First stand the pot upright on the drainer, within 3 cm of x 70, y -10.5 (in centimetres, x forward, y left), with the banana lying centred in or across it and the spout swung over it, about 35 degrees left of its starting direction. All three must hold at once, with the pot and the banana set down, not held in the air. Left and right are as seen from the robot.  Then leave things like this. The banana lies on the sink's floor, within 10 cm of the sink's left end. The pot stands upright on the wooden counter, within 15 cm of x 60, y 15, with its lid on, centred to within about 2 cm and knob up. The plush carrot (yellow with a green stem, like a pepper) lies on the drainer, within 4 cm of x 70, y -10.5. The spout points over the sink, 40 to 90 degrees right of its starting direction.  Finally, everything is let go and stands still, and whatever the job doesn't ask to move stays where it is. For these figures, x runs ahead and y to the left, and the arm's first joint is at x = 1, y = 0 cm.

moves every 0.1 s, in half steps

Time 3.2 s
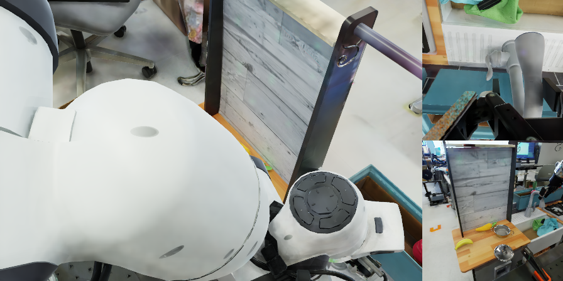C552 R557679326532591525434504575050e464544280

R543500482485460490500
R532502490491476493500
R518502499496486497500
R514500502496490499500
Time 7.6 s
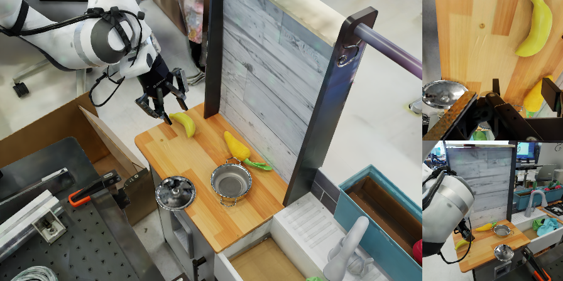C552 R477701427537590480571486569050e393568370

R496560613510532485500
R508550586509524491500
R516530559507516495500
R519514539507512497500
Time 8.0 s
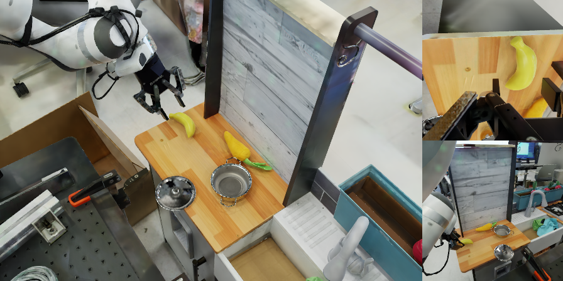C552 R476709437540589477576482563050e394582372

R516500527506508499500
R511492522508508499500
R505488519508508499500
R504486517506508499500
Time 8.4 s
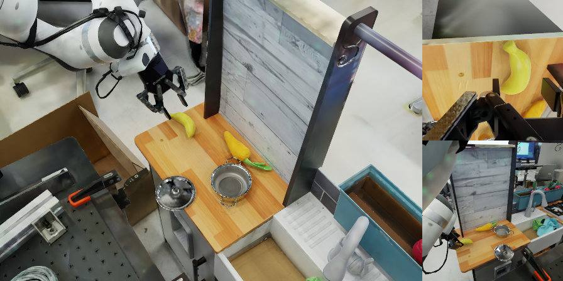C552 R477710439540589478577481561050e395585372

R502488512504506499500
R501492506
hold
hold
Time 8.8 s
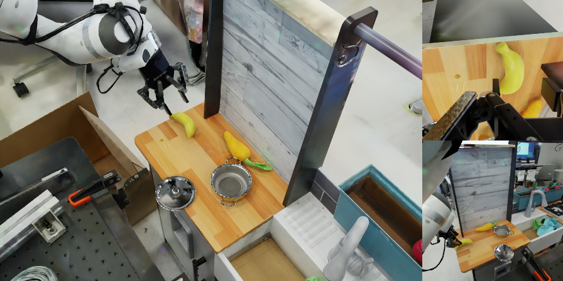C552 R478708440539589479578480559050e396585372

hold
hold
hold
hold
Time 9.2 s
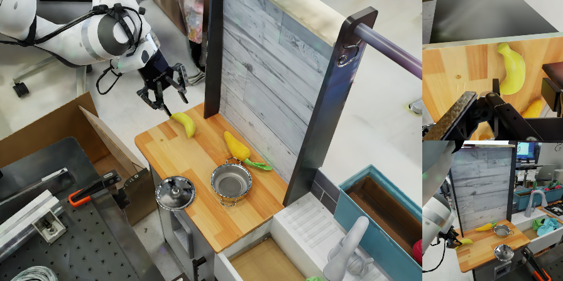C552 R478709440540589478578479559050e395585373

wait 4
R507516495500496502500
R515532492500492502500
R522544489502492502500
R525550492502492502500
R523548497504494503500
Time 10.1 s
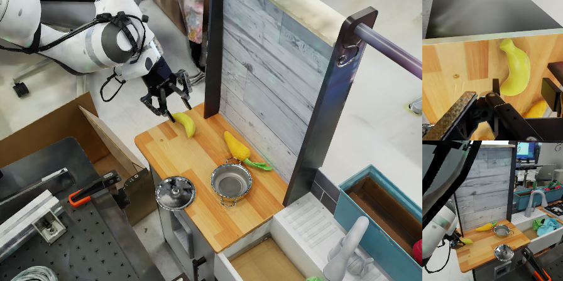C552 R480713437541588477577479560050e396588372

R518542505504494503500
R512534512503494505500
R508528515503494505500
R506522517505494505500
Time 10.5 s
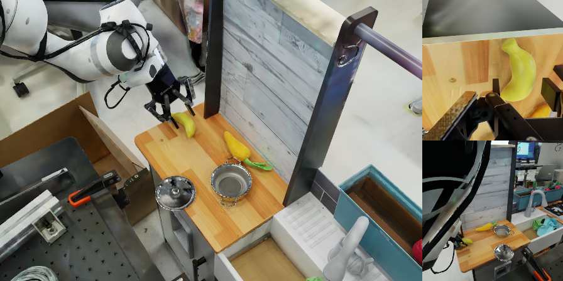C552 R482717436542588477577479560050e397591372

R504516517505494505500
R502512516505494505500
R500512516503494505500
R500512514503496505460
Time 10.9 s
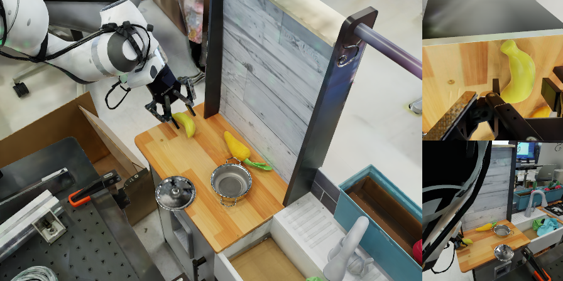C552 R482717436541588478577479560048e398591372

R500512514503496505460
R502510512503496505460
R505506509502496502463
R503504505502498500472
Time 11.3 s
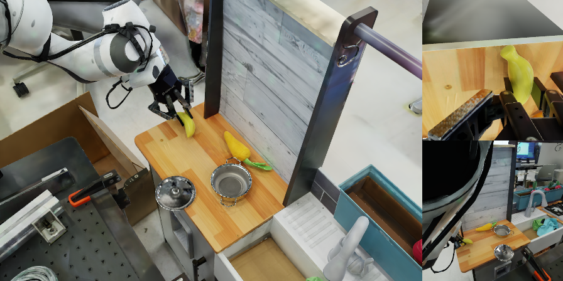C552 R482718438540589480576480561024e399592372

R500504500500498500475
R498504500500498500476
R496504497500500500476
R496504497
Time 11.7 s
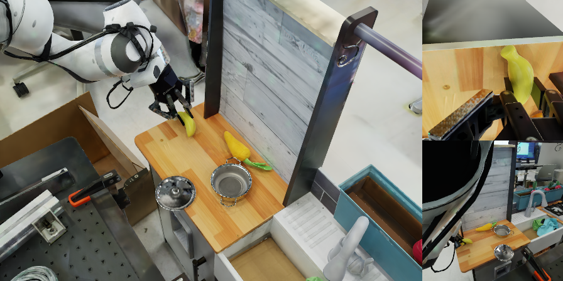C552 R483718438540589480576480562024e400591372

R496504497
R496504497
R496504497
R496480497
R496458497
R496432497
R495408493
R490402470
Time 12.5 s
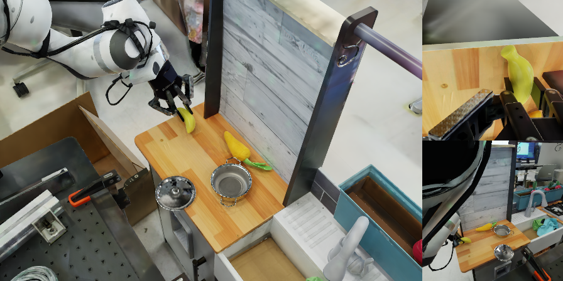C552 R483715440540590482576478561024e399589372

R485404447
R488420413498504502490
R492434386
R499446385
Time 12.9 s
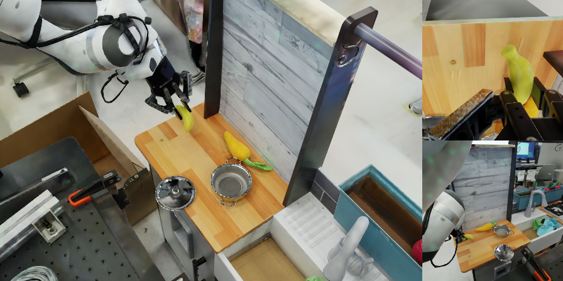C552 R482708433540590483576478561024e396579372

R501454395498504502490
R497458425
R493460450
R490462470
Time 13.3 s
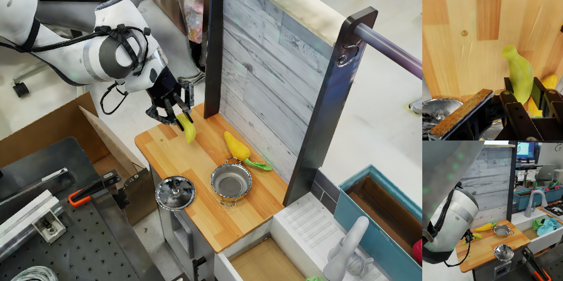C552 R483707424540590482576478561024e394574372

R489464480
R490466482
R494470485
R498476486
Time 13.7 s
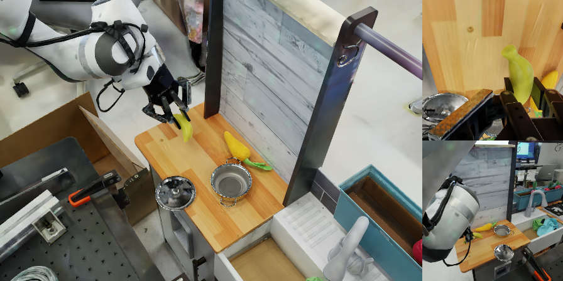C552 R482704423539590482577479560024e393570371

R504486488
R505496493
R505502497
R502506500
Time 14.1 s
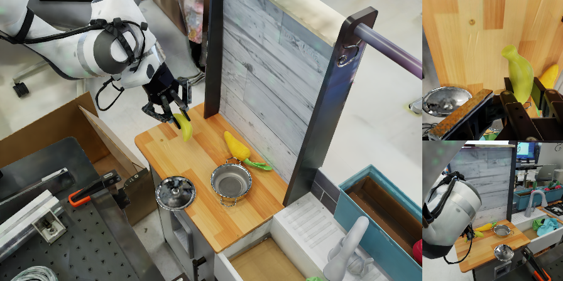C552 R482702422538590482577479560024e393568370

R502506502
R504504503e506504501
R504504503
R506504503
R506504503
R506504503
R506504503
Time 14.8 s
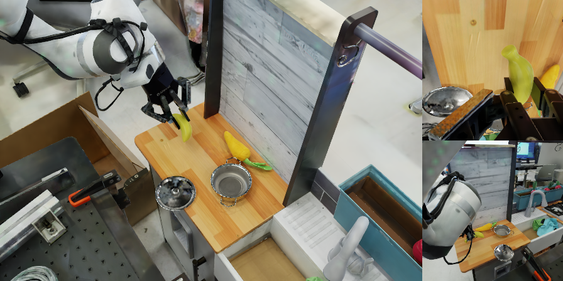C552 R481702421538590481577479560024e393568370

R506504503
R503504505
R503504505
R499504506
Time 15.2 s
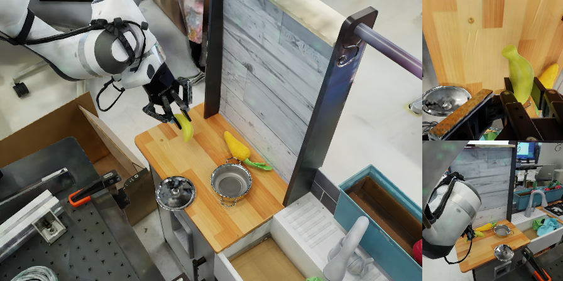C552 R482702422539590481577479560024e393568371

R497504504
R495502503
R498502502
hold
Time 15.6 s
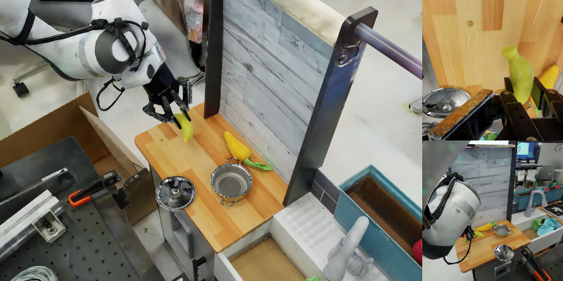C552 R482703422539590481577479560024e394569371

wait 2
R513500480
R528500462502502502490
R555498425504504503490
R576494396507504505490
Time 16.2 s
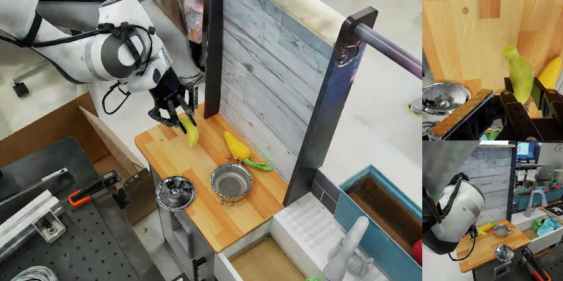C552 R488703417539590480579479558024e397569370

R589490374511504508490
R591484362513506510490
R580484368514506512490
R568486379514504512490
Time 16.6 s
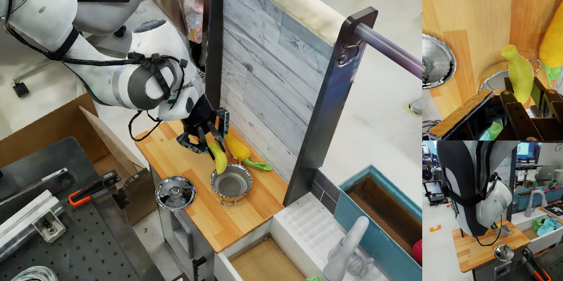C552 R505705397536591481582479554024e410566368

R541498411513502510490
R519512438511500508490
R498524469507498505490
R486532488506498503490
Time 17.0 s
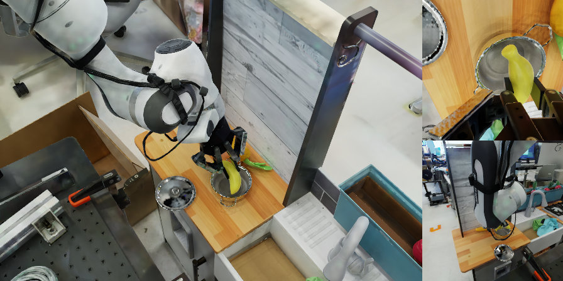C552 R511708388532593483584481551023e421564365

R484530496
R490530497
R499526496
R505522497
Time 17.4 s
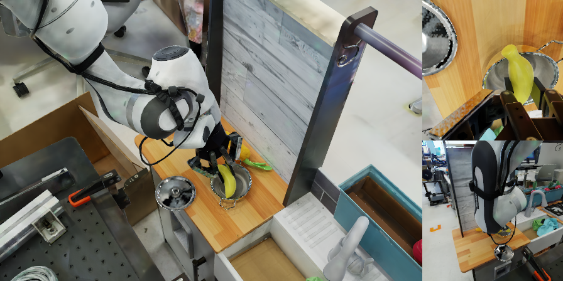C552 R508711388531594484583481552023e421566365

R507514497
R505512497
R503512494
R501510494
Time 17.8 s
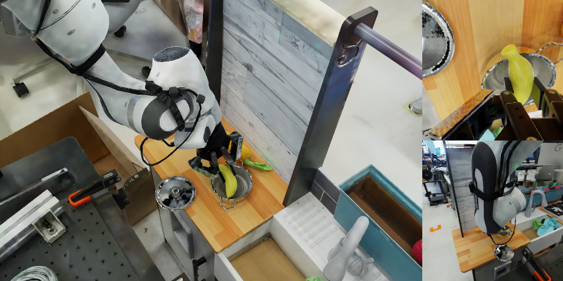C552 R509712388531594484583481552023e422566366

R501510492504498499522
R501510492504498499522
R501508492502498498522
R503502494500498498515
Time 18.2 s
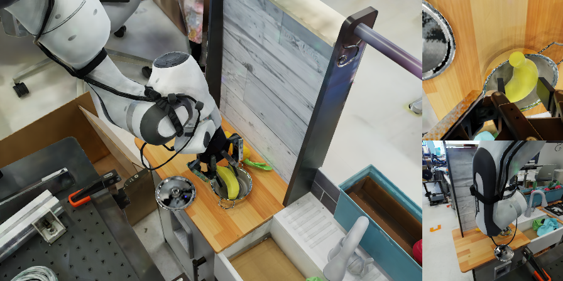C552 R509714387532594485583480552043e422568366

R502494498500498498506
R500492502
R500490502
R498492502
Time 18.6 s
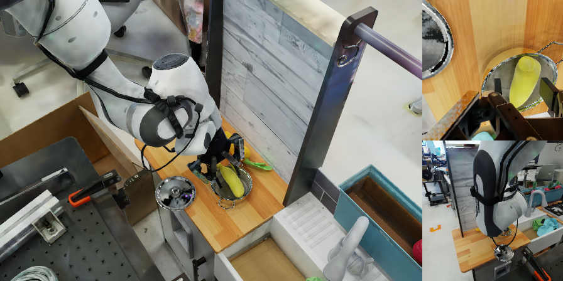C552 R509714387532594486583479552046e422568366

R496492499
R496492499
R496492499
R498492498
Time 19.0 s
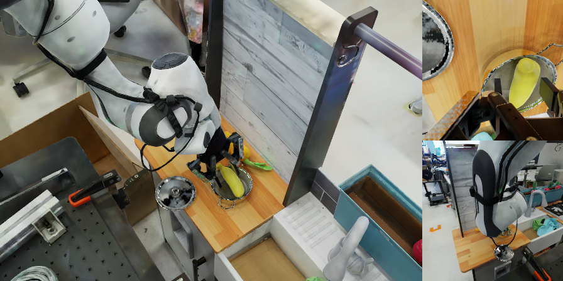C552 R509714388533594486582479553046e422568366

R499494496
R499496494
R497498493
R497498495
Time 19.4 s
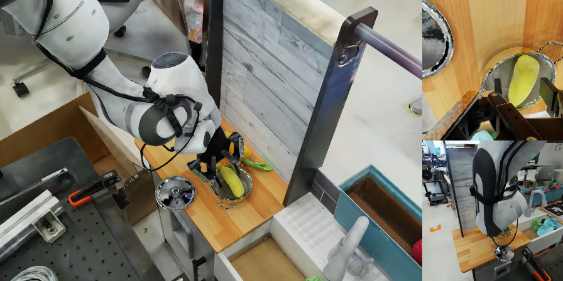C552 R509713387533593486582479553046e421568366

hold
hold
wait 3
R493480503
R485460508
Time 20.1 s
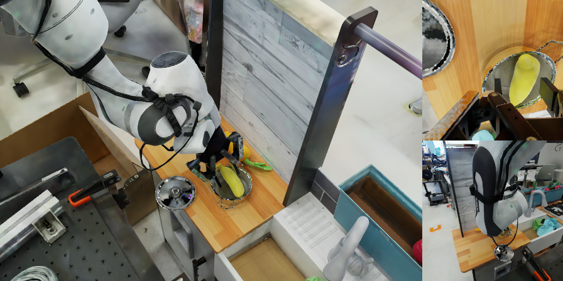C552 R509712387533593486582479553046e421566366

R477446505498498502500
R469438502495494505500
R460460480484478514482
R457482459472462522482
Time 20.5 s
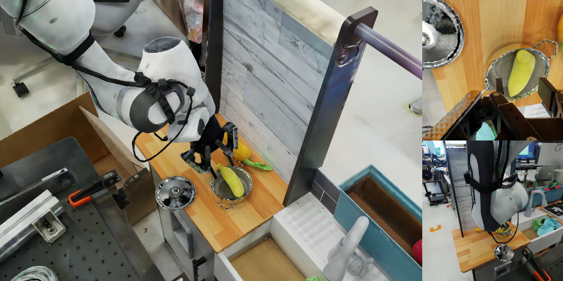C552 R505706388531594484580483558038e417561365

R467506451469458522483
R479520452471460520493
R492520469482472514500
R500514484491484509500
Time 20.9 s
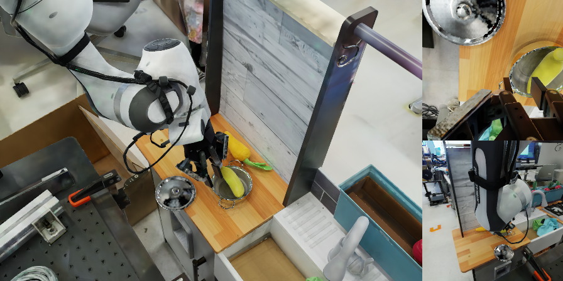C552 R501707381526594477570498571025e417558364

R505510495495490505500
R504508501497494504500
R504508503
R503508505
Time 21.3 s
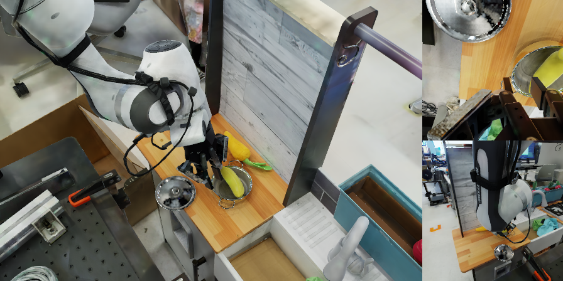C552 R501707380526594476569500573025e418558364

R503508505
R505504505
R505502507
R503500507
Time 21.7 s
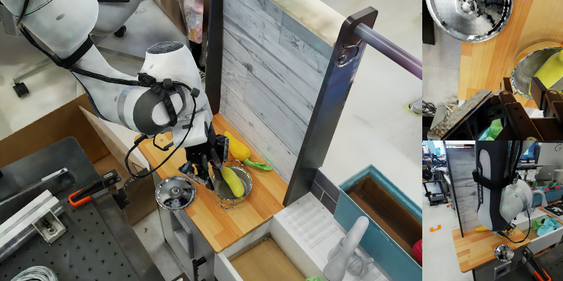C552 R501708381525594477568500574025e420558364

R501500504
hold
hold
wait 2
R501518490500510500500
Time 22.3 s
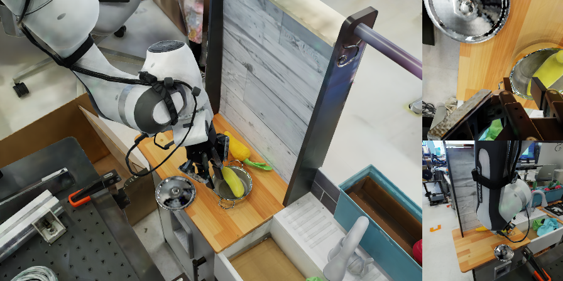C552 R501708381525594477568500574025e420559364

R503536482500520500500
R507548481500520498500
R514556484500514498500
R516554488500508498500
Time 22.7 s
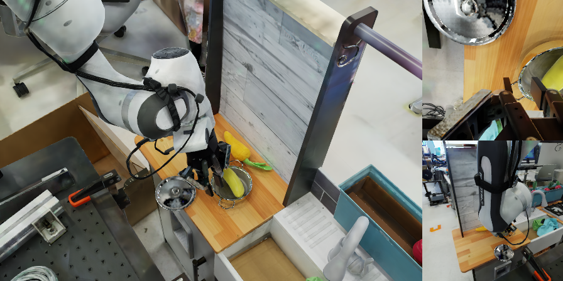C552 R501712378522594474573502569025e422561364

R515550494502506498500
R514542498503504496500
R514534502503504496500
R512526504505504495500
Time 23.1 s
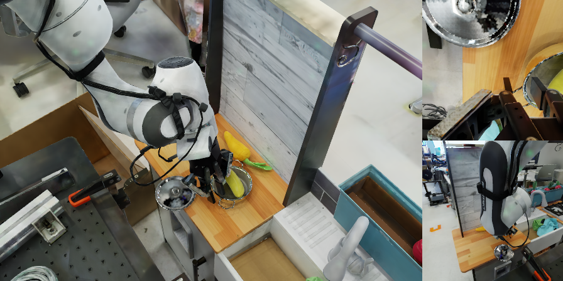C552 R502716376522594473573503568025e424565364

R509520505505504495500
R507516505505504497500
R507514505505504497500
R507512505505502497474
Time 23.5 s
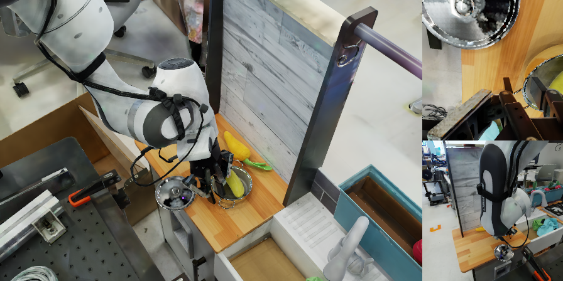C552 R502717377522594473573503568025e424566364

R507512505505502497474
R507512505503502496477
R506510503503500496487
R504508501500500498492
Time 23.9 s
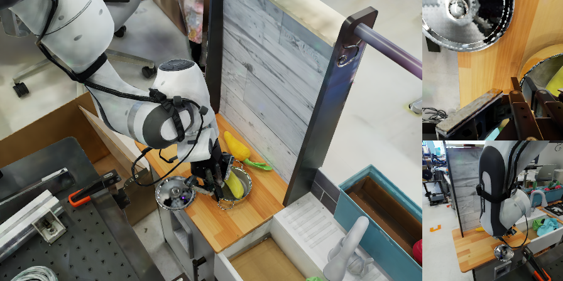C552 R503717377522594474575501566008e424566365

R504508501500498498492
R502508498498498498492
R502508498
R500508498
R500508498
R500508498
R500488498
R500468498
R507458481
R516448462498496500492
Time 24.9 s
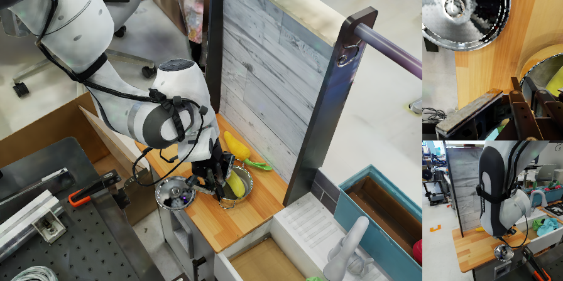C552 R504717377523594475575500567008e424566364

R526448433
R530450407500494502492
R525454409499494504492
R518458420499494504492
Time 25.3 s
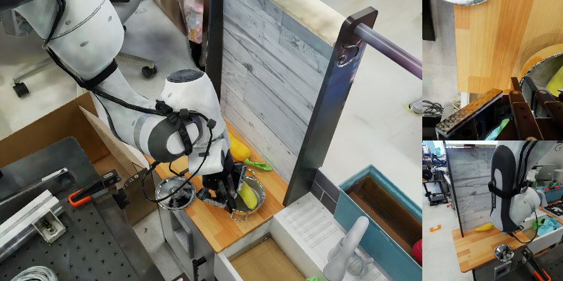C552 R510715368525593474573499568008e427565363

R501462450501496504492
R489464476501496504492
R481466493501496504492
R478468499501496504492
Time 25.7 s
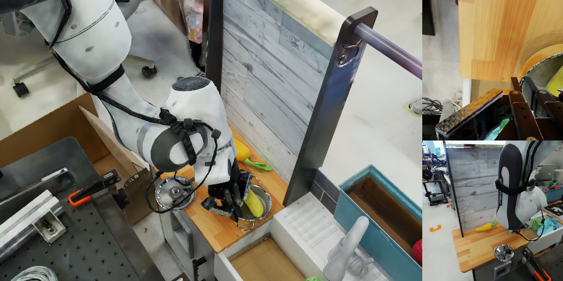C552 R513714362525593475573499568008e430563361

R478468499501496504492
R479468495
R481470495
R486474498
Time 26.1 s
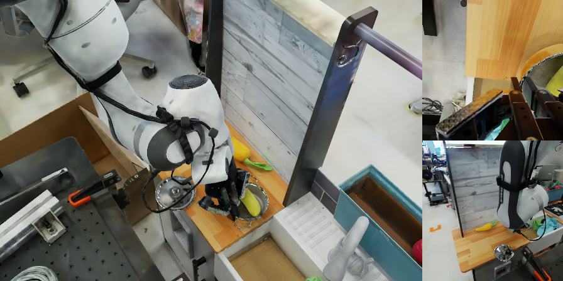C552 R511712362524594475572500569008e430561360

R492482501
R498492502
hold
R502506498
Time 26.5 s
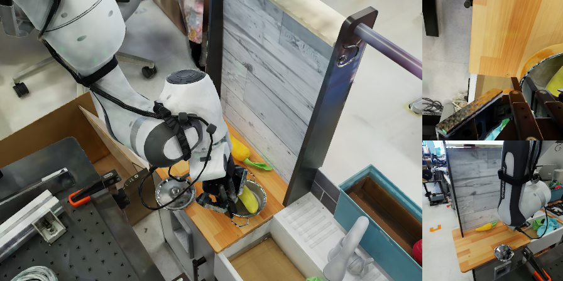C552 R510709362524594476572500570008e429558359

R504508499
R504506501
R506506501
R506506501
R506506501
R506506501
R506506501
R506506501
R506504503
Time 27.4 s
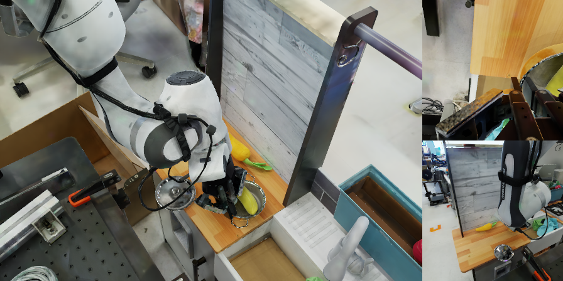C552 R510710362524594476572500570008e430558359

R506502503
R506500503
hold
hold
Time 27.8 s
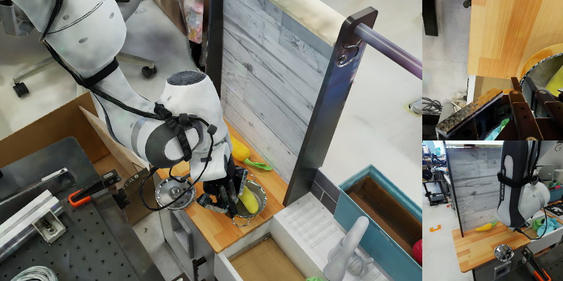C552 R510710362524594476571500570008e430559359

hold
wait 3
R515502478
R532502460500500502492
R560506420500494502492
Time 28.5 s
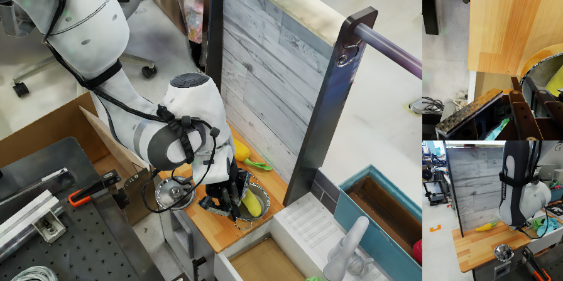C552 R512710359524594475573500569008e432559358

R583506391500488502492
R602510382500484500492
R608514386502482502492
R605518434504482503492
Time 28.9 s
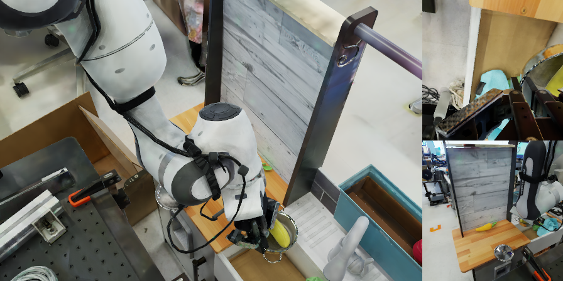C552 R525710342525593474570501571008e443560352

R600522478504482503492
R593524530504482501492
R584526563502482502492
R565528570501486504492
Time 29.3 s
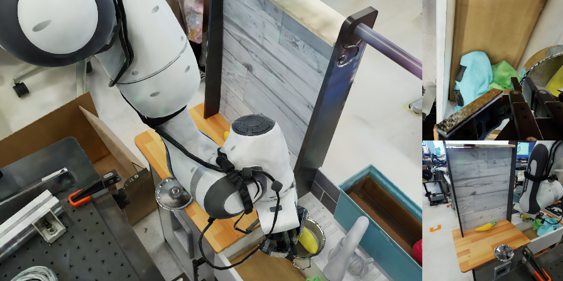C552 R541712340527593477565499576008e452566345

R553526566499488504492
R536528544499490504492
R523532524499492504492
R511532510499494504492
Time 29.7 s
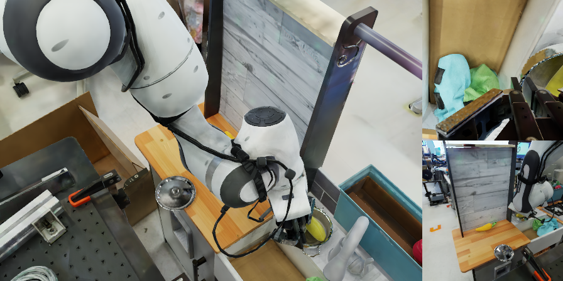C552 R547715346528593478563499578008e453571346

R505530505499496504492
R501522504
R501514508
R499508508
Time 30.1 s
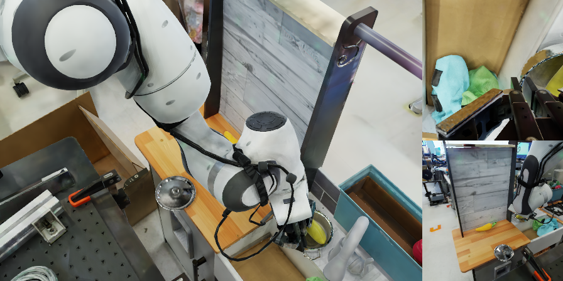C552 R547717346528593478562500578008e454574346

R497508508
R497506508501496504518
R497506508501496504518
R495506505501496504517
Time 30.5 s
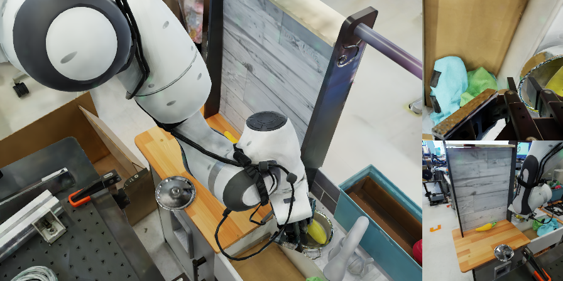C552 R547718347528594478562500578021e454574346

R497504504501498504509
R498502500
hold
hold
